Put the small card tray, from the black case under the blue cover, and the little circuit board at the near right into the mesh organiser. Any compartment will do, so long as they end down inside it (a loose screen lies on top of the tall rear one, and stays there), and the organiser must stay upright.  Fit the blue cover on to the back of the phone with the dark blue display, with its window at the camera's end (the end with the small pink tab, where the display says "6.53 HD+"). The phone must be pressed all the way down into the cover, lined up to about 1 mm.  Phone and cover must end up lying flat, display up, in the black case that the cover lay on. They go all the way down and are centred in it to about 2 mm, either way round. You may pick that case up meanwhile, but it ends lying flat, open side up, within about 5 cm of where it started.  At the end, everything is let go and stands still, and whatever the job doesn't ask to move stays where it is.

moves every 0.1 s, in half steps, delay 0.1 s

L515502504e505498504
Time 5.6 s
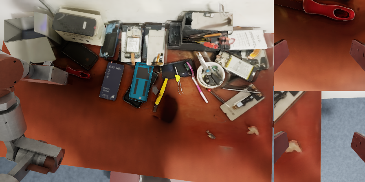C582 R625648234501597526599502488084e634635161 L419643275501600501599499489084e405621215

L551510516500502497500e515494510
L599518527500508497500e529488521
L644522529498510496500e544480531
L673526525498510496500e555472537
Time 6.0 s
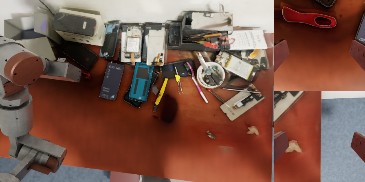C582 R625648234501596526599502488084e634635161 L433646279502600500599498485084e409618219

L689528514498510499500e561466539
L689530499499508502500e565462537
L678532484e566462533
L653532477500504503500e560464528
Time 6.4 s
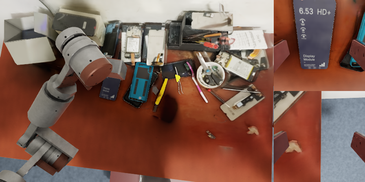C582 R625648234501596526599502488084e634635161 L472652281502600499598498480084e422611227

L621528475e552466522
L587522478500500503500e540474514
L550514486e525486507
L521506494e509496502
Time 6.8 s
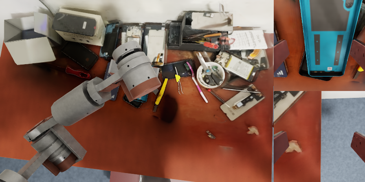C582 R625648234501596526599502488084e634635161 L494656277500600499598500479084e431605231

L505504497
L501504498
L501504498
L503504497
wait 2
L500502500
L500504500
L500506500
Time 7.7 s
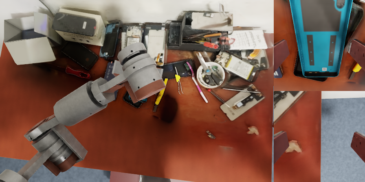C582 R625648234501596526599502488084e634635161 L496657276500600499598500479084e433604232

L502506501
L503504500
L500504500
L500506500e491496505
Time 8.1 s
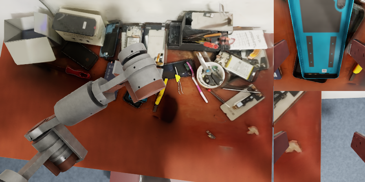C582 R625648234501596526599502488084e634635161 L496657277500600499598500479084e433604232

L500506500e489494507
L500504500
L500504500
L500506500
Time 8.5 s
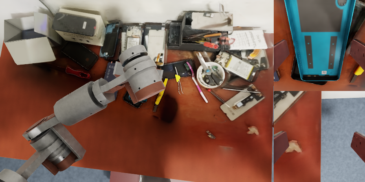C582 R625648234501596526599502488084e634635161 L496659276500600499598500479084e432604232

L500506500
L500506500
L500504500
L500504500
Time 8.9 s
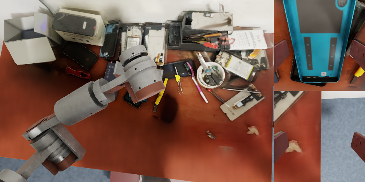C582 R625648234501596526599502488084e634635161 L496660276500600499598500479084e432604232

L500506500
L500506500
L500506500
L500506500
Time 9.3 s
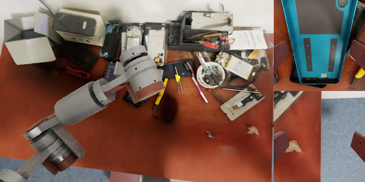C582 R625648234501596526599502488084e634635161 L497660276500600499598500480084e432604232

L500506500
L500506500
L500504500
hold
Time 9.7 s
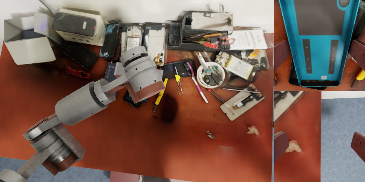C582 R625648234501596526599502488084e634635161 L497661277500600499598500480084e432604232

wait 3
L500500500502500501495
L500502500502500501495
L500500500500500500490
L500500500500500500490
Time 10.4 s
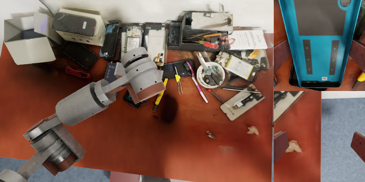C582 R625648234501596526599502488084e634635161 L496662277500600500598500479079e432604232

L500500500500500500490
L500500500500500500495
L500500500500500500495
L500490500500500500495
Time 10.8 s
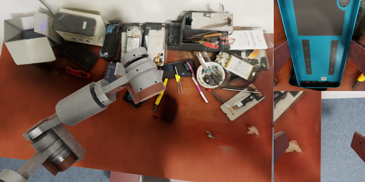C582 R625648234501596526599502488084e634635161 L496662277500600500598500479076e432604232

L500480500500500500505
L500464500
L500452500
L500470500
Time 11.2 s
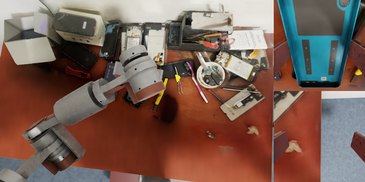C582 R625648234501596526599502488084e634635161 L496657276499600500598501479076e432603232

L500492500
hold
hold
L487500503e487502503
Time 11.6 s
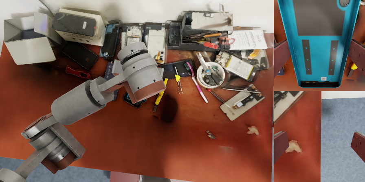C582 R625648234501596526599502488084e634635161 L496655276500600500598500479076e431602233

L450500514e452502508
L401498523500498500500e406500514
L365492527e369494515
L344486521e350486510
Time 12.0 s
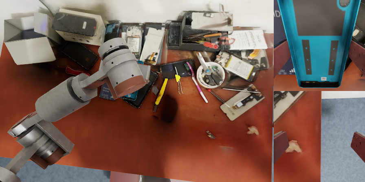C582 R625648234501596526599502488084e634635161 L483654279500600499598500480076e419602235

L341476512e349478502
L355472504e360470495
L384474496e388470492
L428482496e432480491
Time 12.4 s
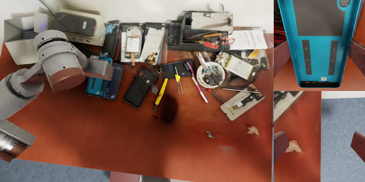C582 R625648234501596526599502488084e634635161 L452649281500600499598500481076e391597236

L471492497e473492496
L494498501
hold
hold
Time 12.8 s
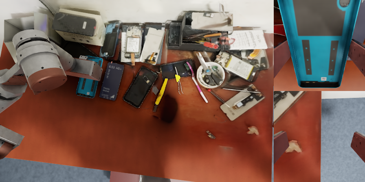C582 R625648234501596526599502488084e634635161 L446648280500600499598500481076e384595235

hold
R489502501500496500500e497500503
R453508503496484502500e490500512
R411516505492468501500e480500525
R379522503489456501500e471500536
R359526493487446500500e464498541
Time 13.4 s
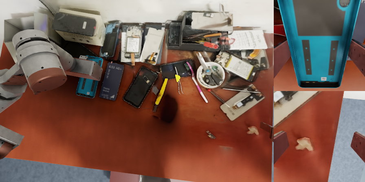C582 R612651234497598522600502504084e632635164 L446648280500600499598500480076e384595235

R350526482487440497500e463496545
R356526471487440494500e464492548
R372526464486442491500e465490549
R395524461488446490500e468490546
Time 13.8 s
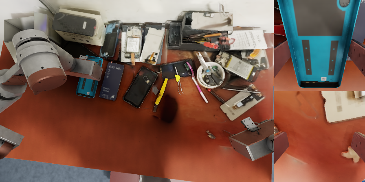C582 R582657229493599509589502545084e624634173 L446648280500600499598500480076e384595235

R421522461489454488500e471490539
R446518469493464489500e479490529
R470510483498478493500e489494517
R489504494500492497500e495498509
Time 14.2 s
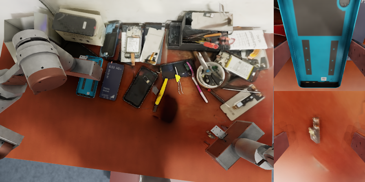C582 R567661222499600501572500570084e619632180 L446648280500600499598500480076e384595235

hold
hold
hold
hold
R498502499500500500460
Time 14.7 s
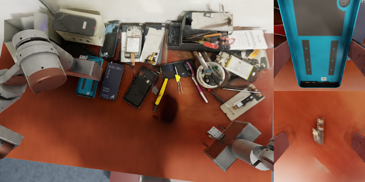C582 R567661222500600500570500571084e619632181 L446648280500600499598500480076e384595235

R498502499500500500460
R498504499500500500466
R497504500500498500483
R497506500500498500492
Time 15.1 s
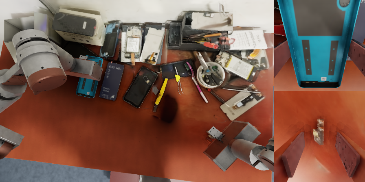C582 R566662222500600501570500571038e619632181 L446648280500600499598500480076e384595235

R498506499
R498504499
R498504499499498502500
R498506499
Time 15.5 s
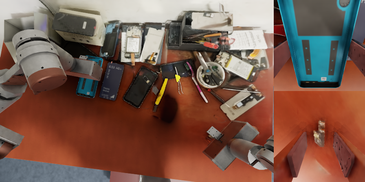C582 R566662222500600501569500572034e619632180 L446648280500600499598500480076e384595235

R498504499
R498504499
R500504500
R500506500
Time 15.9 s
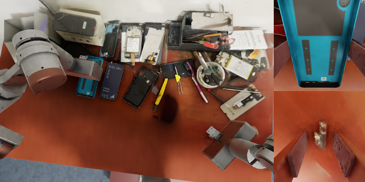C582 R565663222499600500569500572034e619632180 L446648280500600499598500480076e384595235

R500506500
R498504499
R498504499
Re506496505
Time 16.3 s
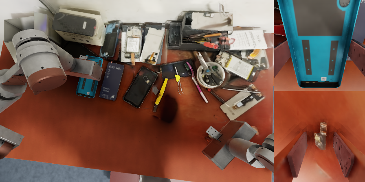C582 R565664222499600500569501572034e620632180 L446648280500600499598500480076e384595235

R500504500e508496506
hold
R500504500
hold
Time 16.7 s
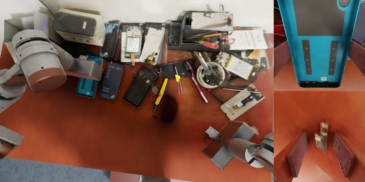C582 R565665222499600500569501573034e621632180 L446648280500600499598500480076e384595235

R500504500
hold
R500502500
hold
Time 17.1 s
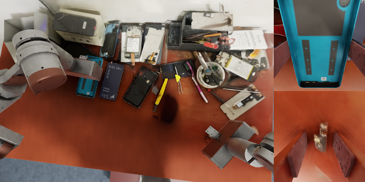C582 R566665222499600500569501572034e621632180 L446648280500600499598500480076e384595235

hold
R500498500
R500496500
hold
R500498500500500500495
R500500500500500500495
R498500499500500500489
R500500500500500500489
R500500500500500500489
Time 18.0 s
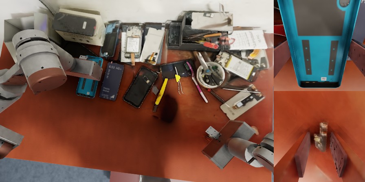C582 R566665222499600500569501572024e621632180 L446648280500600499598500480076e384595235

R500500500500500500489
R500500500500500500491
R500500500500500500492
R501500498500500500495
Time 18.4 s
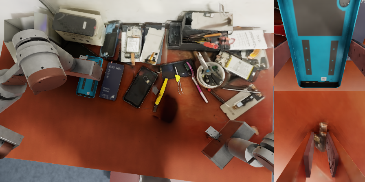C582 R566665222499600500569501572015e621632180 L446648280500600499598500480076e384595235

R500500500500500500495
R500486500500500500505
R500472500
R500450500
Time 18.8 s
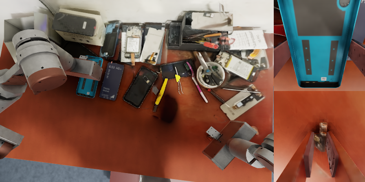C582 R566664221500600500569500572015e620631181 L446648280500600499598500480076e384595235

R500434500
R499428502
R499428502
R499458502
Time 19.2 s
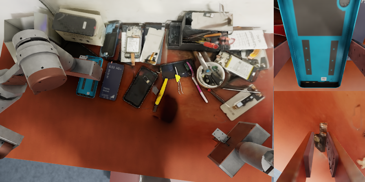C582 R566650221500600500569500572014e617628187 L446648280500600499598500480076e384595235

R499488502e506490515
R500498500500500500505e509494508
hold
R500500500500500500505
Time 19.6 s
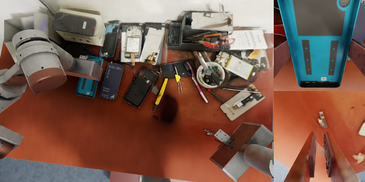C582 R566646221499600500569501573009e616626191 L446648280500600499598500480076e384595235

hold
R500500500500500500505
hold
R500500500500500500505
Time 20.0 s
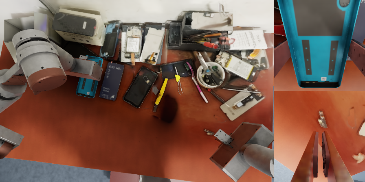C582 R566646221499600500569501573004e616626191 L446648280500600499598500480076e384595235

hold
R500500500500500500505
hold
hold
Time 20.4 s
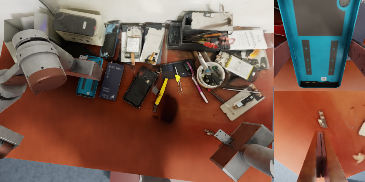C582 R566646221499600500569501573000e616626191 L446648280500600499598500480076e384595235

hold
R499510502500492500532
R499522504500484500532
R499524504500484500516
R500520503500488500500
R500518503500488500500e525492507
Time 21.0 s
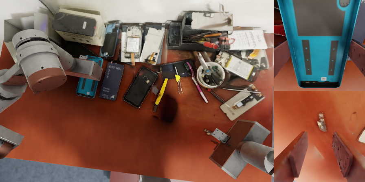C582 R565650223499600500562500579032e619626191 L446648280500600499598500480076e384595235

R500518503500488500500e525490510
R501514506500490500500
R499514504500490500500
R500512503501490498500
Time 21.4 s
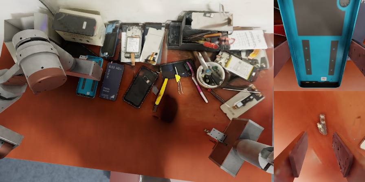C582 R565654223499600500555501584032e623626191 L446648280500600499598500480076e384595235

R502512501500492497500
R499508502500494500500
R499508502500494500500
R499508502
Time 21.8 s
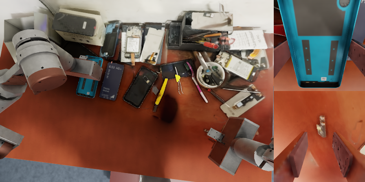C582 R565656223500600500550500587032e624625191 L446648280500600499598500480076e384595235

R500508500500496500500
R502508501500494500500e512494504
R500506503e512494507
R500504503500496500500
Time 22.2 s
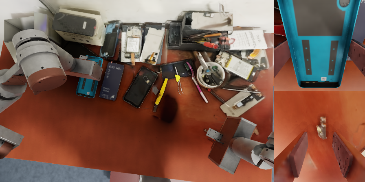C582 R565657223500600500547500589032e625625191 L446648280500600499598500480076e384595235

R500506500
R500506500500496500500
R499504502
R499504502500496500500
